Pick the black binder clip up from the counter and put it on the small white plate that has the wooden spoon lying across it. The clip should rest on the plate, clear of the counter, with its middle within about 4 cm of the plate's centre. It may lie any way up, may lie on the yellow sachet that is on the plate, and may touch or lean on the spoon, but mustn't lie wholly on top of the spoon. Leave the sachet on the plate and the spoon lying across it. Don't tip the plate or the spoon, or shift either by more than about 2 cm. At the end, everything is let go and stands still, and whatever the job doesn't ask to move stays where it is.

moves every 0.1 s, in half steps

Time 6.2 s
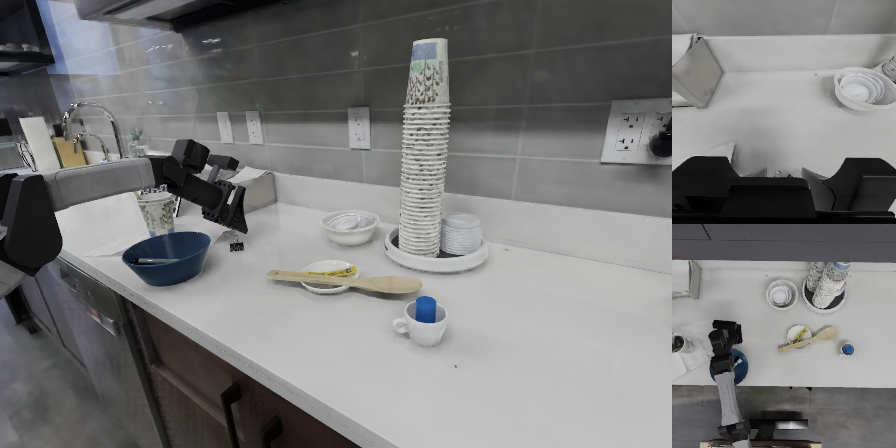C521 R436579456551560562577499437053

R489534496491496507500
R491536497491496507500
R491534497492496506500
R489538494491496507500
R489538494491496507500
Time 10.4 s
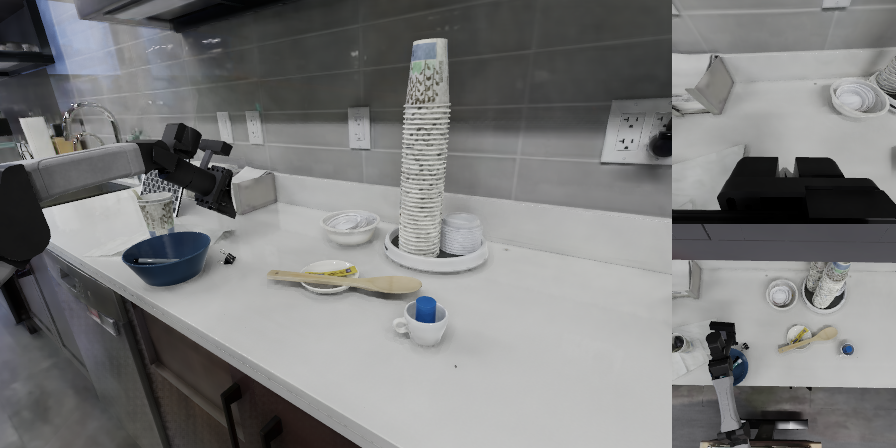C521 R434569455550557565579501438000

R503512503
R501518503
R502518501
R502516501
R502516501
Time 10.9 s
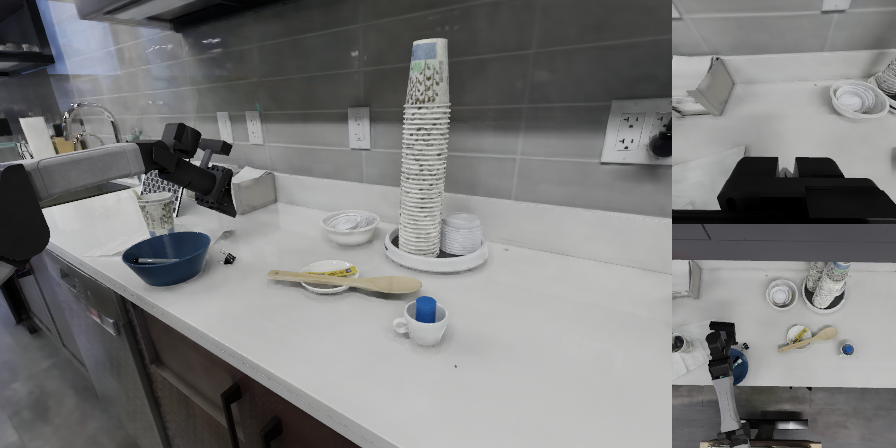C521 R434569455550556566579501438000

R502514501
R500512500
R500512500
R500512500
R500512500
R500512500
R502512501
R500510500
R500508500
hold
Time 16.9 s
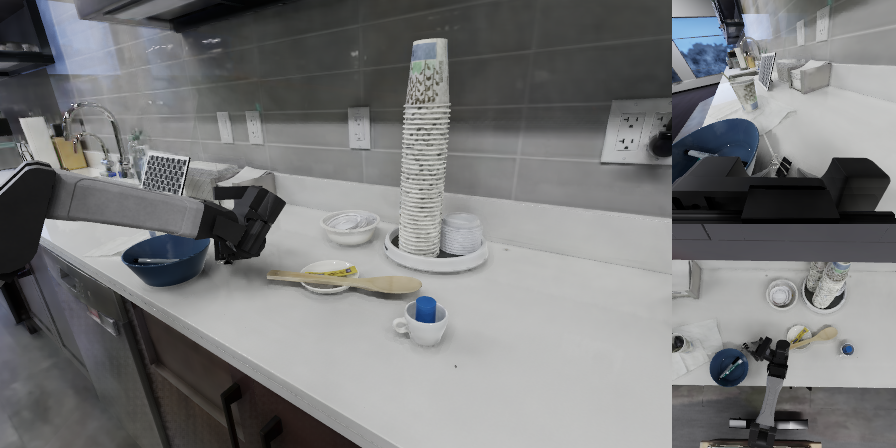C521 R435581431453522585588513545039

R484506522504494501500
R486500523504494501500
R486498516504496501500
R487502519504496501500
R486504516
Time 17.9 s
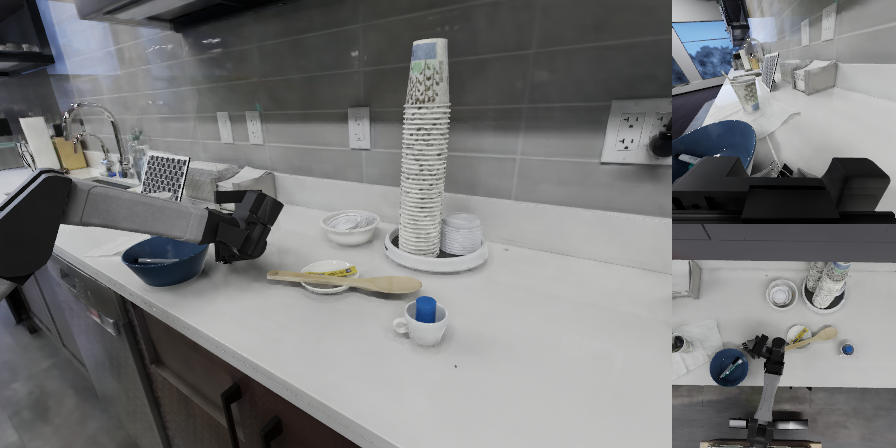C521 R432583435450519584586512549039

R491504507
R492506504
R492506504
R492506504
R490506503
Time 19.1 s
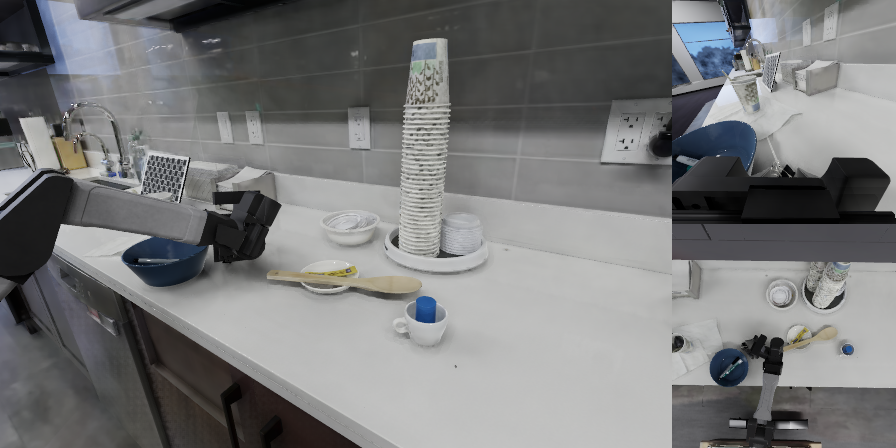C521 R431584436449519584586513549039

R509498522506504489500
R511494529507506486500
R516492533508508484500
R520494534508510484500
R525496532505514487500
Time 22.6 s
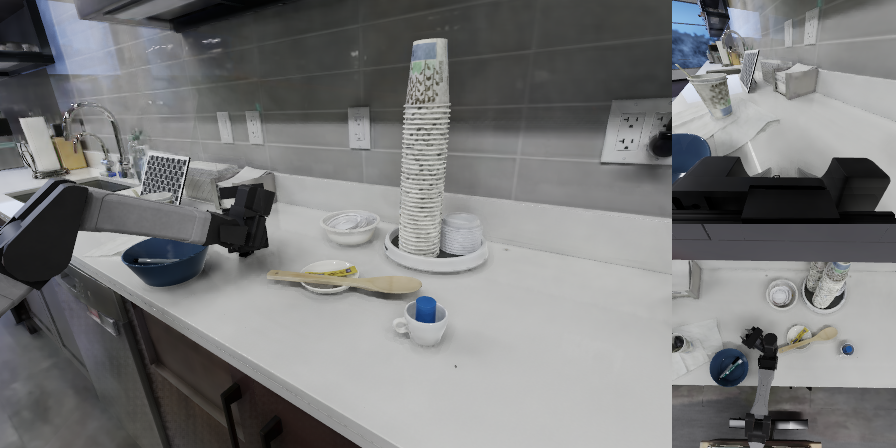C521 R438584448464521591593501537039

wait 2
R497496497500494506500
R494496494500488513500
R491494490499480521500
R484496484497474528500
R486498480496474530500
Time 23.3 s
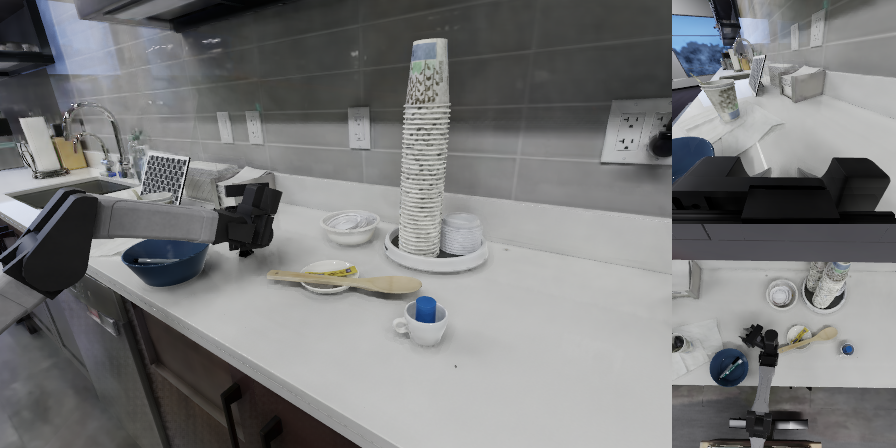C521 R437582450453517587588509546039

R488500473496476530500
R489502471495482528500
R490502475497484522500
R491500482497490516500
R494496487499492508500
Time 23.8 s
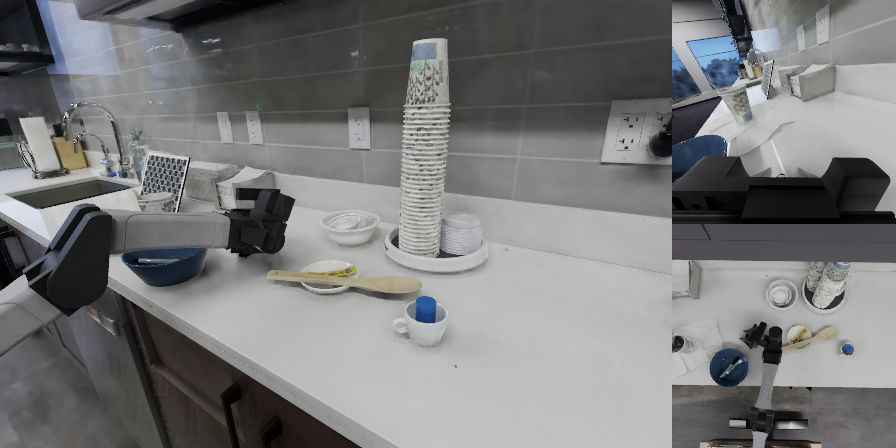C521 R435584447445513583583520552039

R498494489500496506500
R501492492
R503494492
R504496493
R506496496
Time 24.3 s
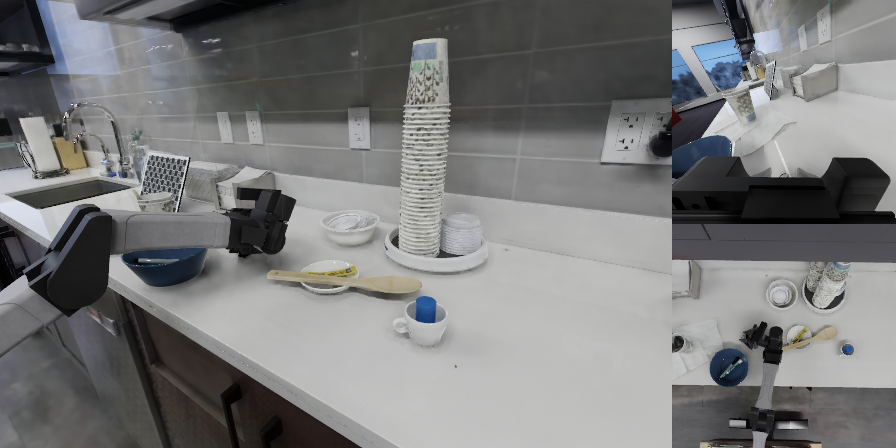C521 R435583446443512582582522553039

R505498498
hold
hold
hold
hold
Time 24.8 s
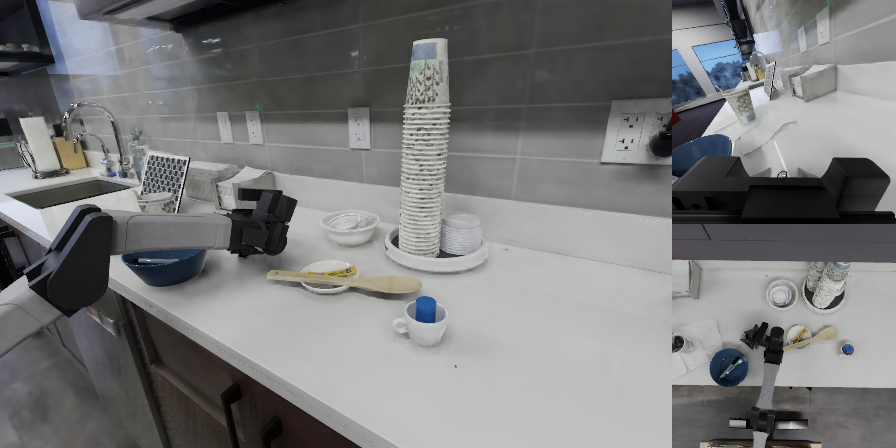C521 R435583446444511582582522553039

hold
R497496501
hold
R497496501501500498460
R499494502501500498460
R499492502501500498474
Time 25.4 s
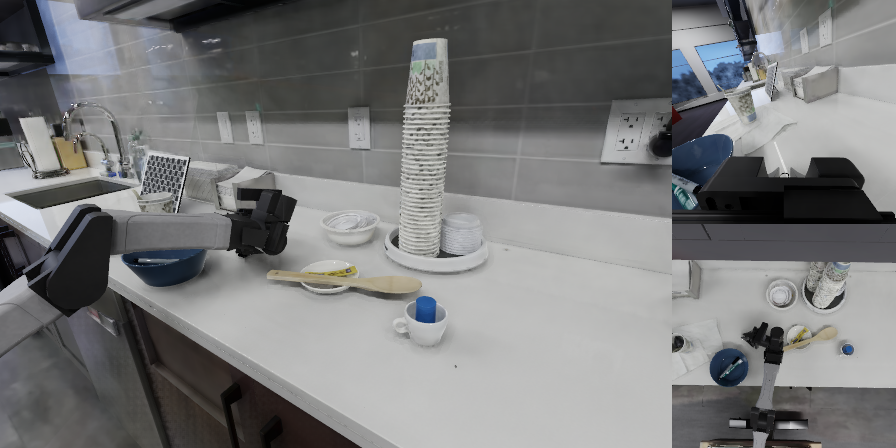C521 R435583446443510581581521555014

R502502501496502501486
R502502501496502501486
R504502501498502499486
R502496501499502497488
R502484501503502497488
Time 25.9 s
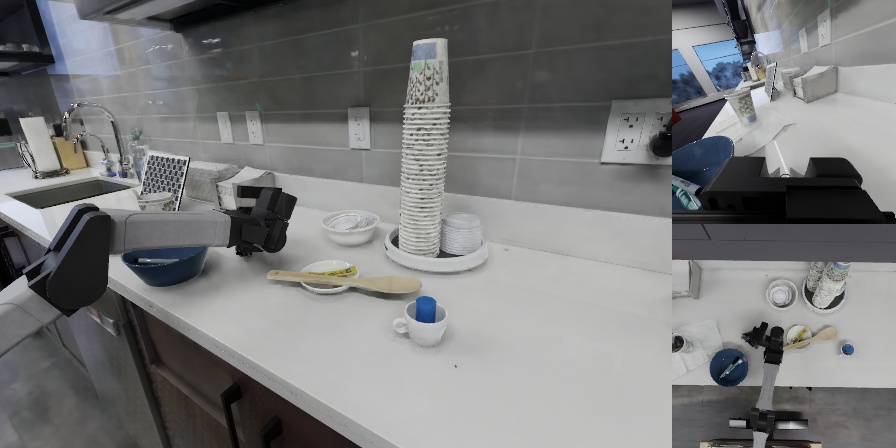C521 R435582446443511582582521554013

R502462501506500494488
R502442501510502491490
R501422498510500489490
R499404497513500486490
R499402497515500486490
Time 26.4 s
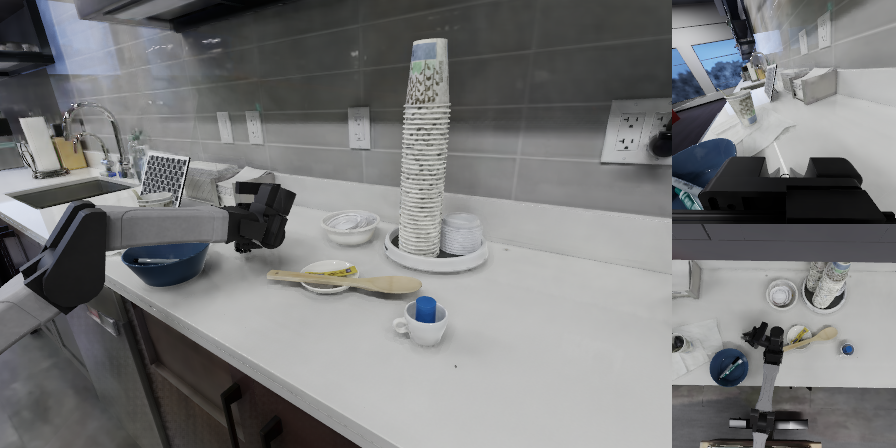C521 R435578445444512582582520553012

R498406499516500484490
R498424499513500487490
R497446501510500491490
R500464500509500493490
R500468500506500494490
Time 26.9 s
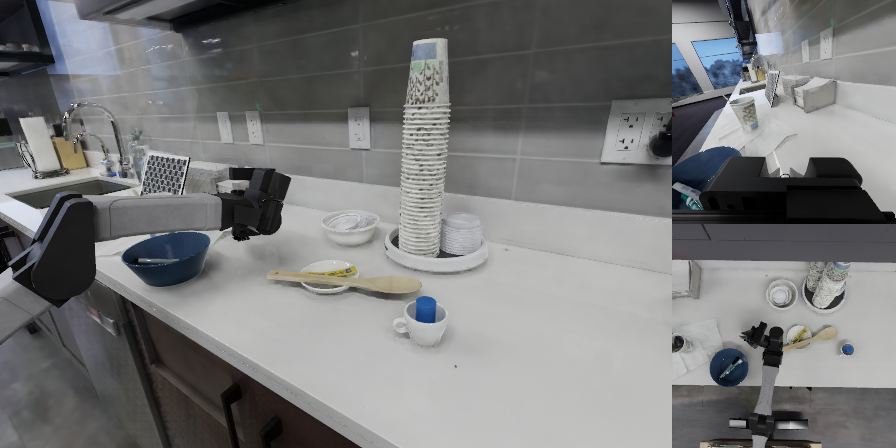C521 R435572445445511583583515554012

R500468500508498494490
R499464502509498493490
R500464500508498494490
R500466500506498494490
R500470500506498494490
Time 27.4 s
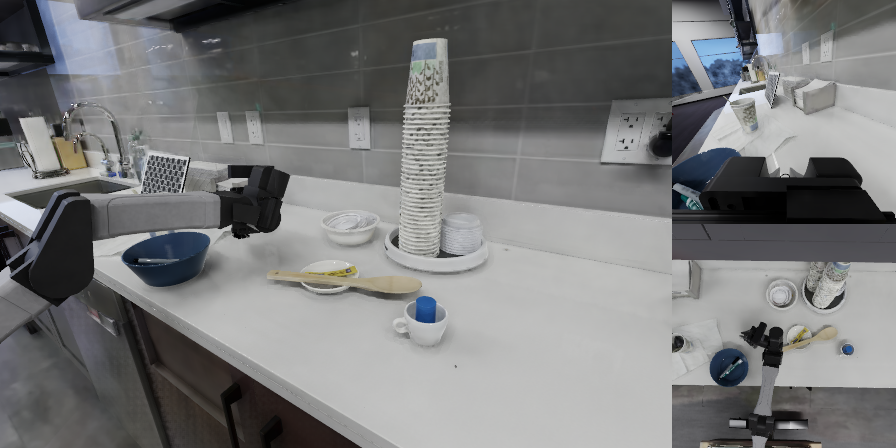C521 R436569445445510583583513554012

R497480501
R496496499
R499506497
R499510497
R498510499
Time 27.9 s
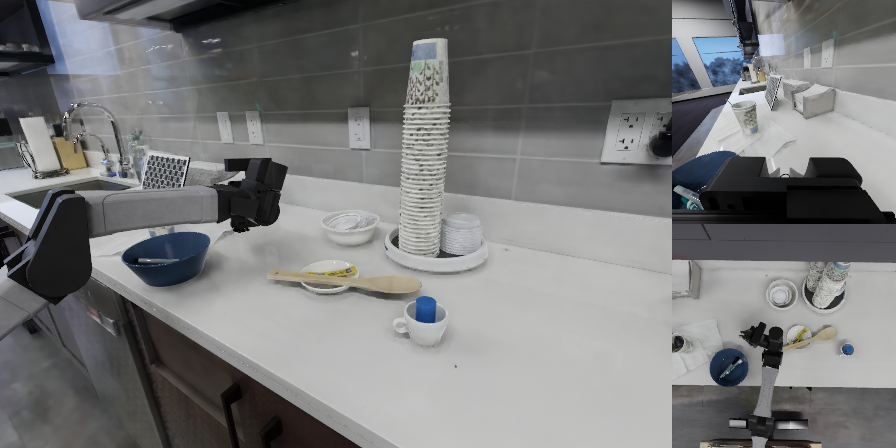C521 R435566446445510583583510554012

R496510499
R498510499
R500512500
R500510500
R500510500
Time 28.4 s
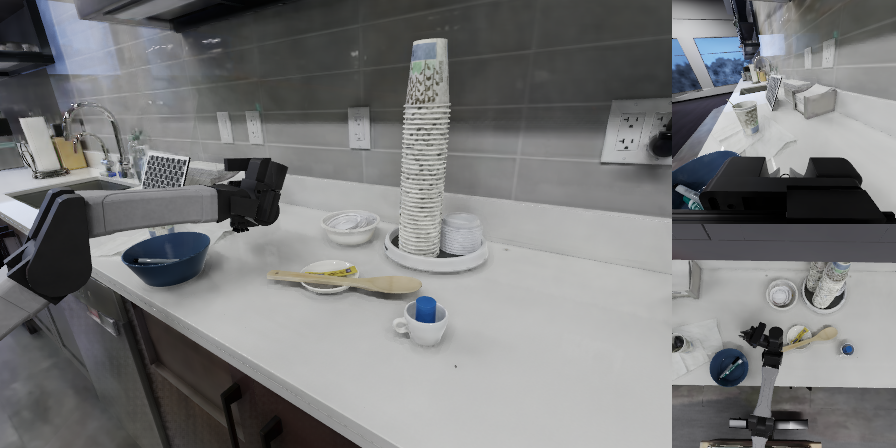C521 R435566445444510583583510555012

R500510500
R500510500
R500510500
R502510501
R500508500
R500508500
R523508489497508501490
R544508477498516499490
R567504466497528497490
R590488455498540493490
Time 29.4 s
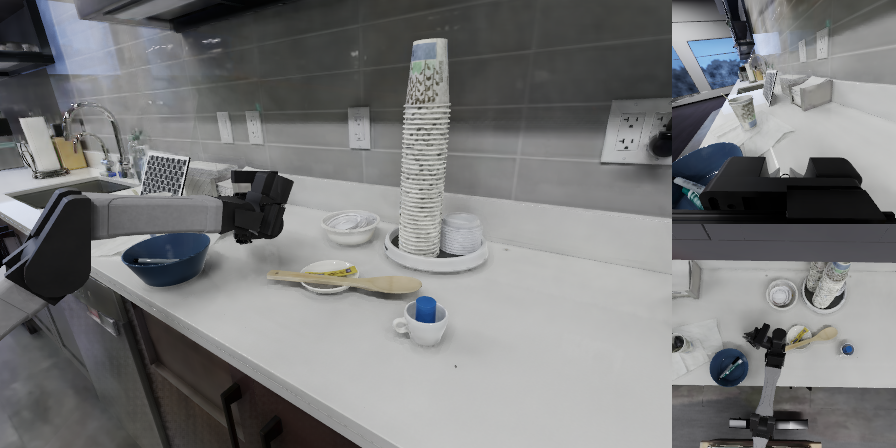C521 R439574442448512585585517550012

R582458465503538486490
R584434470507542479490
R582428476508546477490
R584440472505552479490
R589452469505556480490
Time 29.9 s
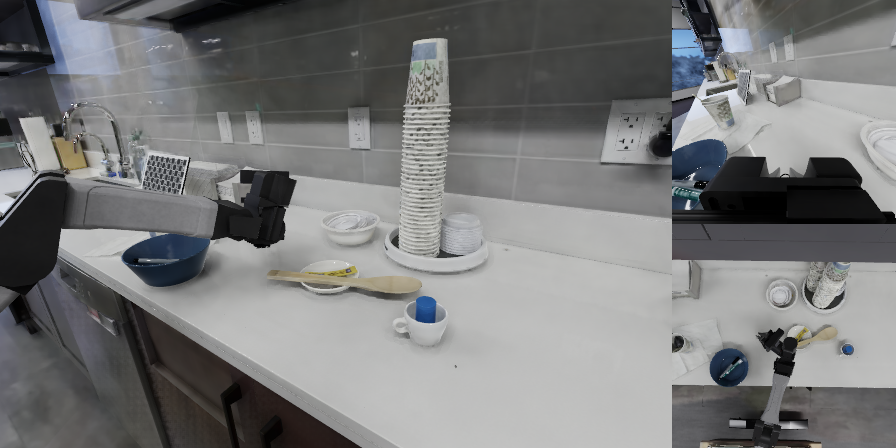C521 R453572434471516594596512527012

R594460467502558482490
R602462463501560484490
R602460461501562484490
R599458458501562484490
R600458456501562484490
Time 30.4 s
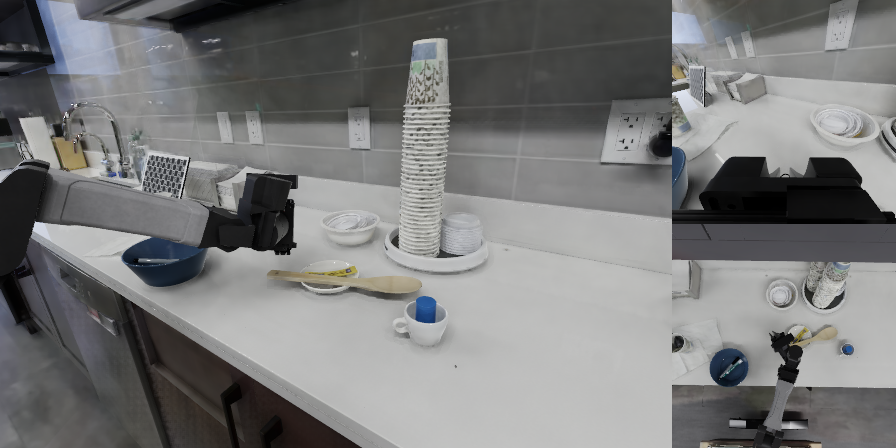C521 R468574427504522598600507495012

R603458453502562482490
R606464450501558484490
R605470447501554485490
R590470455502544488490
R578480459501536492490
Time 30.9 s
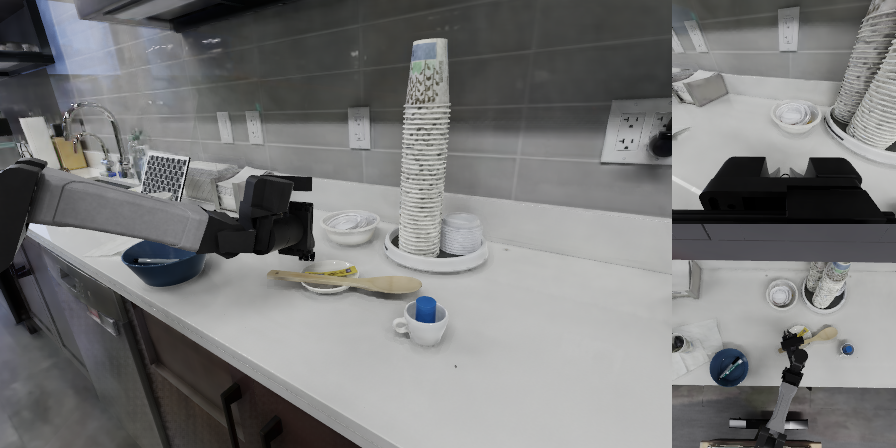C521 R484575419532524592594500467012

R568488468502530494490
R559492476501524496490
R551504482501518498490
R542518483500512500490
R535524485499510504490
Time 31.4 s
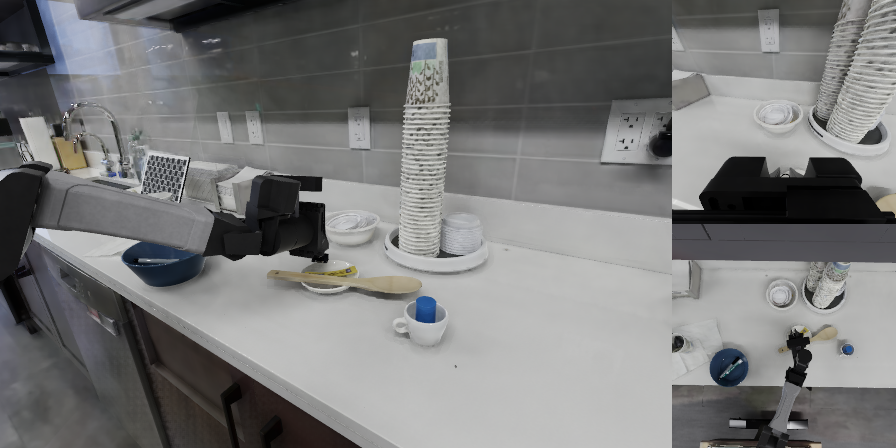C521 R491575416540524588591498459012

R527520488499508502490
R524514491499506502490
R520510492499506502490
R520512492499506502490
R518516491499506504490
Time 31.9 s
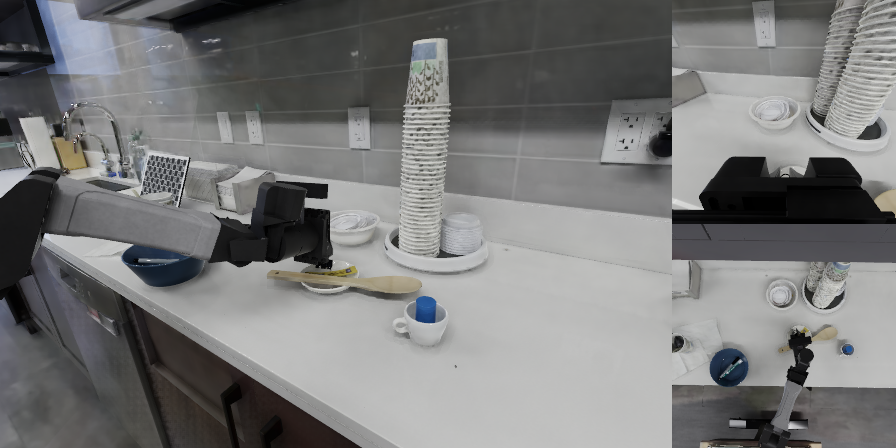C521 R493578415541525588591498458012

R518520491499506504490
R515516493499506504490
R515512493
R515506493
R515504493
R513504494
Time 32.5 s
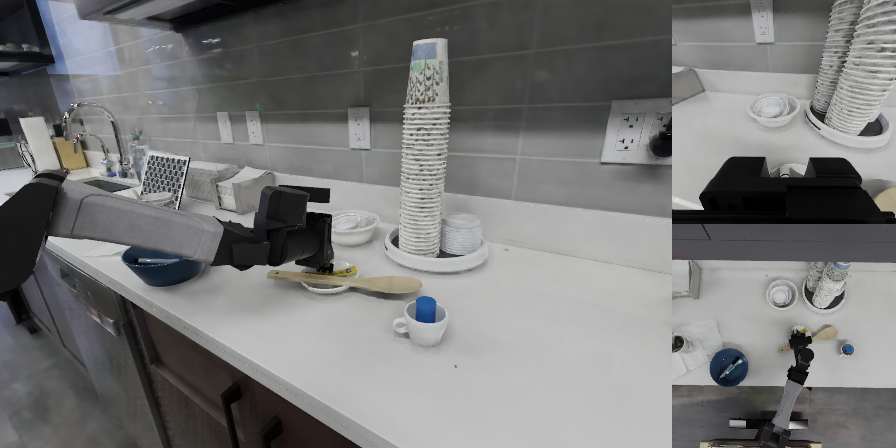C521 R493579415541526588591499458012

R513504494
R513504494
R508504494
R506502496
hold
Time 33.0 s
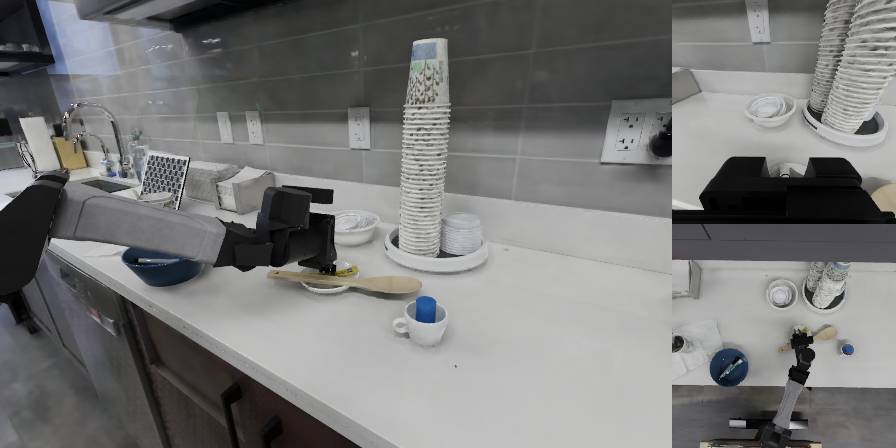C521 R495580414542526587590500456012

hold
hold
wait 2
R499500502500498500524
R499500502500498500524
R497500501500500500522
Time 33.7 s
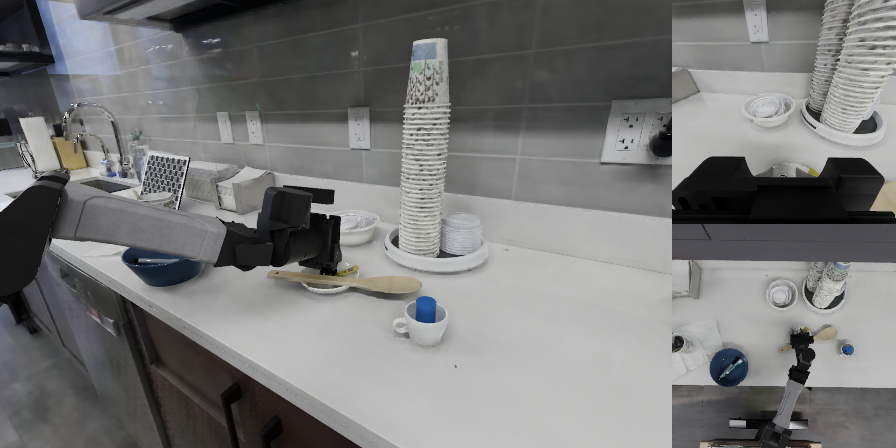C521 R495580414543526587590500456035

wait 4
R498486499501500496500
R496470499504500495500
R494442498505500491500
R493414496506500487500
R481378487508500484506
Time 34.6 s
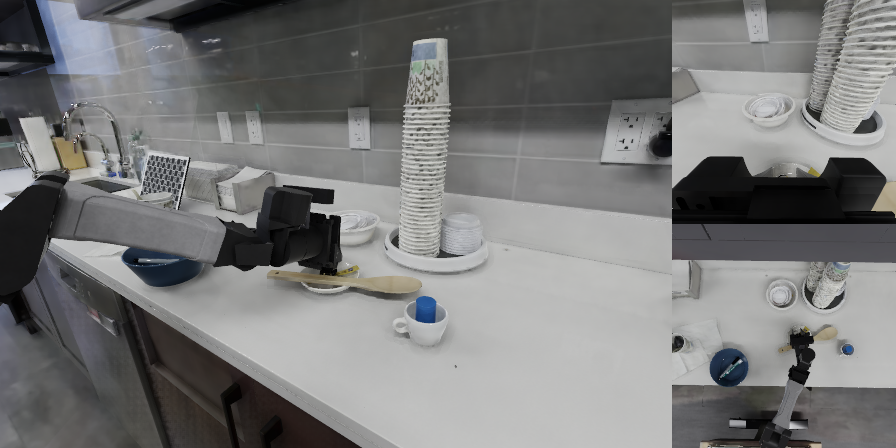C521 R495577414543526587590499456037

R469346479507500479506
R446342460503500480520
R430354446495500484516
R432400447491500490523
R445440456487502494514
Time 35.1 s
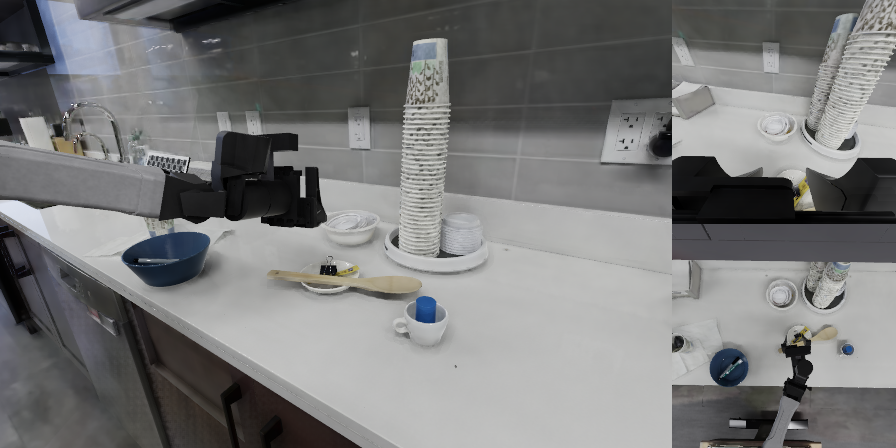C521 R485553407544521587590492456070

R459480465488502498508
R466504469486502504500
R471506475488500504500
R474488478492500499500
R476472479493500496500
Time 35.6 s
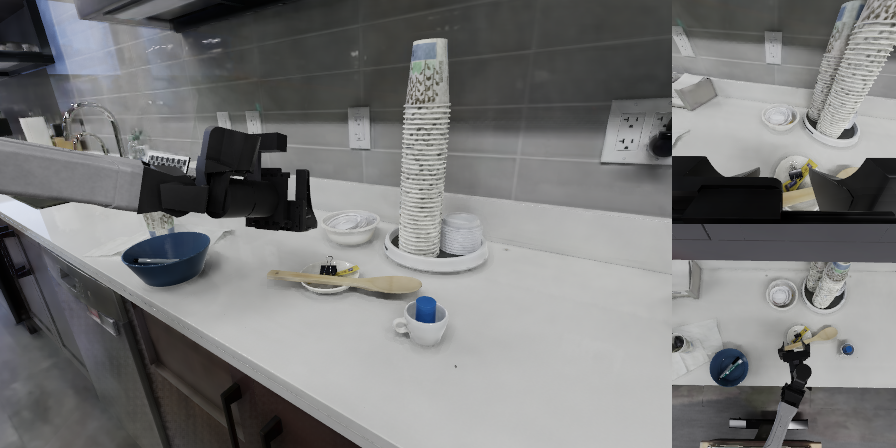C521 R480556403544529585590493456074

R476462479496500492500
R477460480496500492500
R479466482496500494500
R484474486498500495500
R487478489
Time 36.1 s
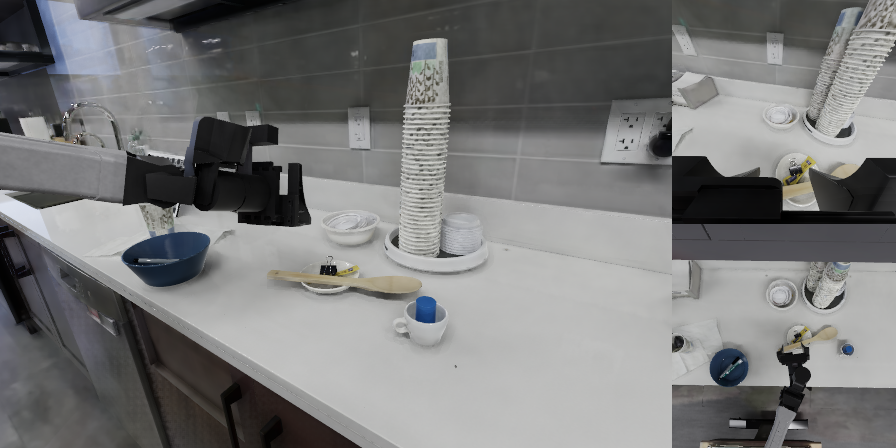C521 R478554401544530585590492456074

R488480492
R490478492500500494500
R490476492500500494500
R492472493500500494500
R494472494500500494500
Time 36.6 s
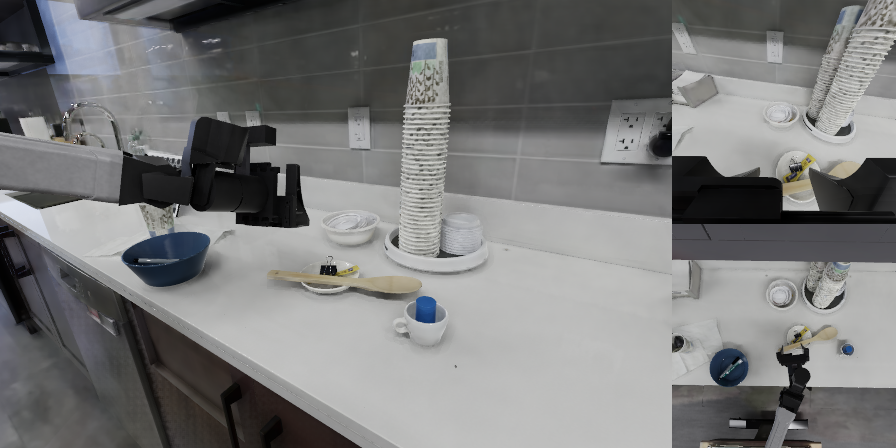C521 R477553400545531584589491456074

R497478497
R498490499
hold
R499508502
R502506501
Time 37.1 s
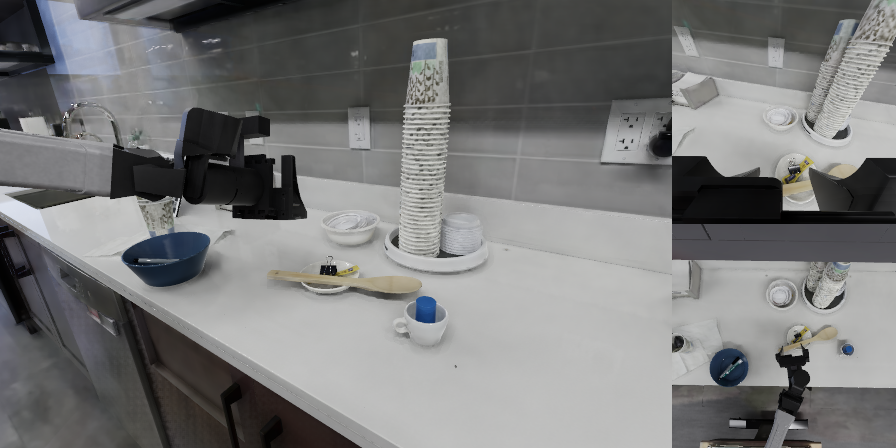C521 R476551400545529584589489456074

R502504501
R501504503
R501504503
hold
hold
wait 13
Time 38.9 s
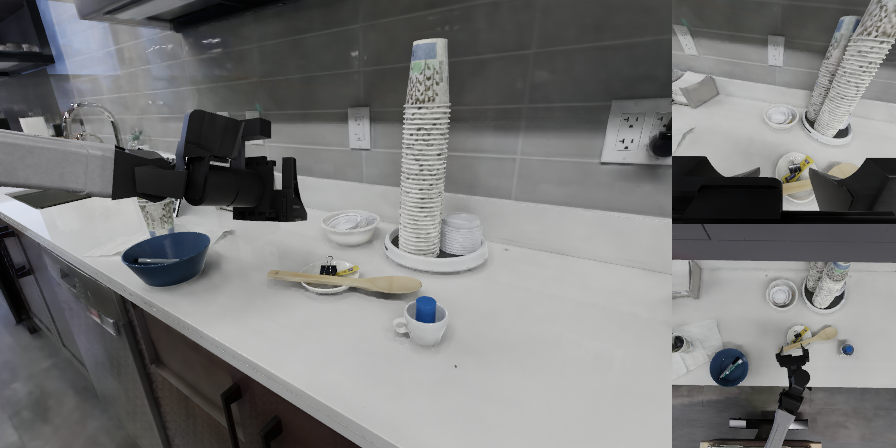C521 R476552400545530584589490456074

hold
hold
hold
hold
hold
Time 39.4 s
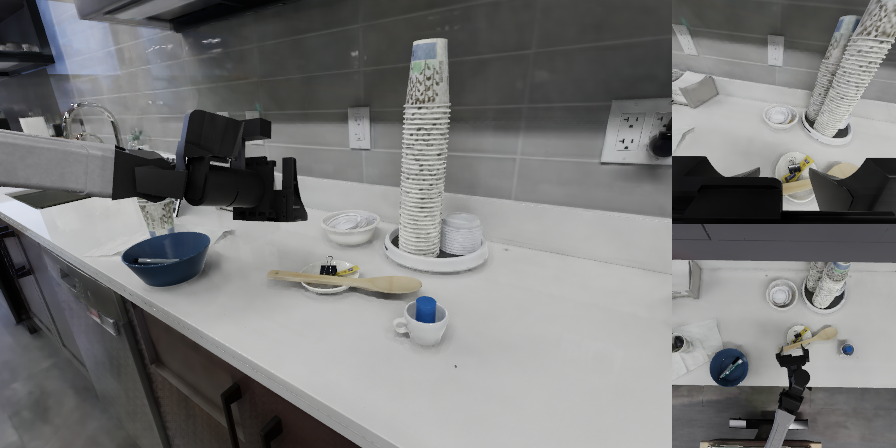C521 R477552399545530584589490456074

done
